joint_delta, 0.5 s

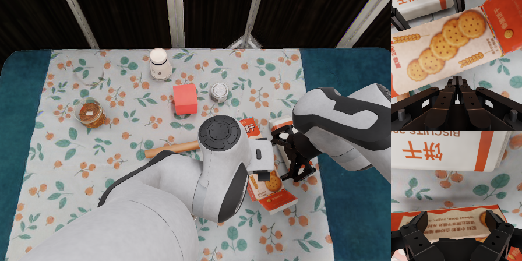R joints -24 15 15 -136 29 131 -8, 439 -238 76, -18 45 -87, -93 -35 1, 85. L joints -44 15 1 -134 -28 157 27, 397 -131 98, 0 -24 -97, -100 -1 0, 1. Camera 236 -14 844, 36 0 -93, 2 -100 1

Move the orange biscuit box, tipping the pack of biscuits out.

R513493521422545537471500 L503506439450423592530499
